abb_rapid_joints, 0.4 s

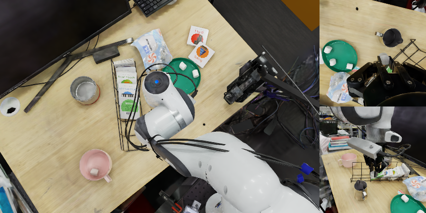R joints 60 -2 -73 -139 -4 137 -15, 463 -105 163, -4 -2 -100, -7 100 -1, 25. Camera 327 44 1170, 14 -15 -98, -71 -71 1
MoveAbsJ [60.5,-2.1,-72.8,-138.7,-3.6,136.7,-14.6], vmax, fine, tool0;
g_MoveTo 24.7;

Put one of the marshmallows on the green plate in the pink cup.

MoveAbsJ [62.4,-5.3,-67.2,-140.5,-6.2,139.1,-7.4], vmax, fine, tool0;
g_MoveTo 24.4;
